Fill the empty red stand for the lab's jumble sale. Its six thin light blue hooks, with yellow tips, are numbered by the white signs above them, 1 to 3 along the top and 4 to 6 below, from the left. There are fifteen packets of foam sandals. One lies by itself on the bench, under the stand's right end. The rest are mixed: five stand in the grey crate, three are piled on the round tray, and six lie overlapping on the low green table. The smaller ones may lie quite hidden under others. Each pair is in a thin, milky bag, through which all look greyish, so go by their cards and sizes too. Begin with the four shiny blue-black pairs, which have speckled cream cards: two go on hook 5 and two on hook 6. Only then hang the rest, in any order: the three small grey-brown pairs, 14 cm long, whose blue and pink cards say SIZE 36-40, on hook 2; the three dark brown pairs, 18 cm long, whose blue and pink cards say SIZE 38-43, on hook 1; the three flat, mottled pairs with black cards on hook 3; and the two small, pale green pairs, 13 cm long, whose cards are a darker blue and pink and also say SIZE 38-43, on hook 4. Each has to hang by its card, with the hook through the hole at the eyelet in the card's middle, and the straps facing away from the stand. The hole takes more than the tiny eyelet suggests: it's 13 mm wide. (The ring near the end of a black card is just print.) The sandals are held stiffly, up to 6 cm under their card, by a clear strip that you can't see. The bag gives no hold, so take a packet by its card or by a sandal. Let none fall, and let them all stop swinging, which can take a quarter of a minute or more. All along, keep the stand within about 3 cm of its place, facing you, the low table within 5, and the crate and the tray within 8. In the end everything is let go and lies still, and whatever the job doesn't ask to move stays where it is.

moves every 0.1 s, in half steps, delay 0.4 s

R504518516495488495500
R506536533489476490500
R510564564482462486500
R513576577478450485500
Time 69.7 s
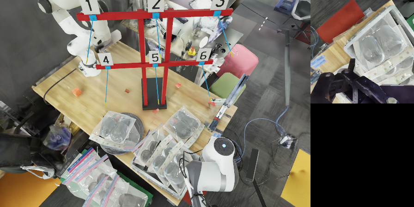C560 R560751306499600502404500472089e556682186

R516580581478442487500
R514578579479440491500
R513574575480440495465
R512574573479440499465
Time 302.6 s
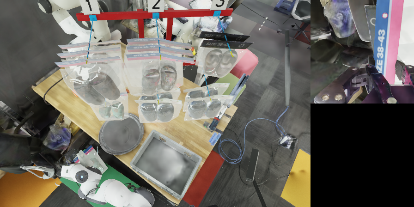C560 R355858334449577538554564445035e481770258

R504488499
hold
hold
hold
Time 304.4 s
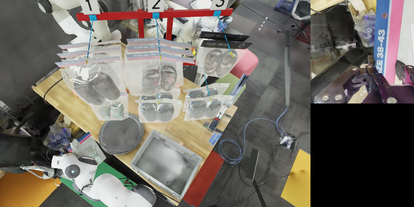C560 R362812345454571554549570449035e484732254

R575384510516530498490
R586388507520534499490
R595392507523538500490
R601398499528538505490
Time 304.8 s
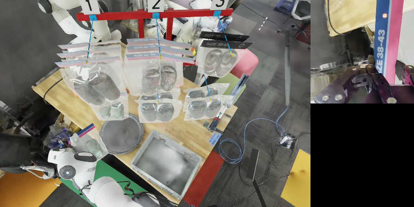C560 R374785351465565568542576450035e487715244

R605402498531536507490
R607408500538532511490
R604412503542530512490
R592422506547522515490
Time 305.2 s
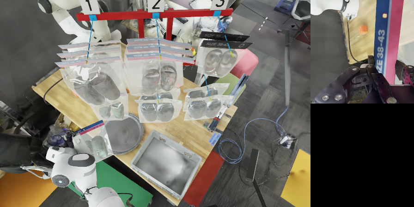C560 R391761353483551584528584454035e492702230

R583432510545516515490e521480462
R565444527539506515490e510490483
R550452541532502513490
R521472544516498504490
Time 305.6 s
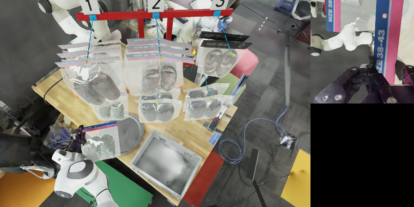C560 R412742354499523597511597477035e496695218

R500492541
R494500524
R500500510
R501502496
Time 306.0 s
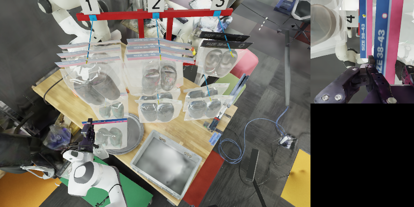C560 R422732361501501600503600499035e497695215

R503500497
R506500500
R504500501
hold
